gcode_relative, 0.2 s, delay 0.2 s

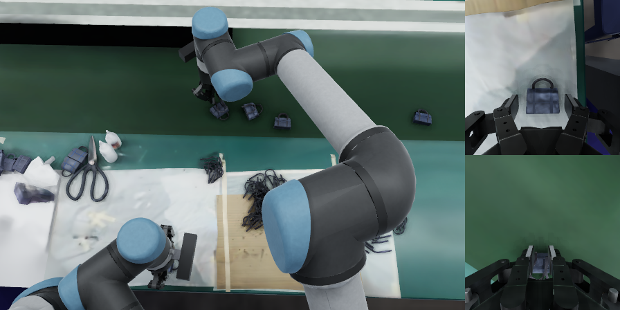R 686 126 40, -1 0 -100, 65 -76 0, 18. L 241 224 24, 0 0 -100, -99 11 0, 60. Camera 121 65 988, 38 1 -93, 3 -100 0

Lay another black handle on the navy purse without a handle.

T1 G91 G1 X0.0 Y0.0 Z0.0 A0.0 B0.1 C0.2 S33.3
T2 G91 G1 X0.0 Y0.0 Z0.0 A0.0 B0.0 C0.0 S19.2
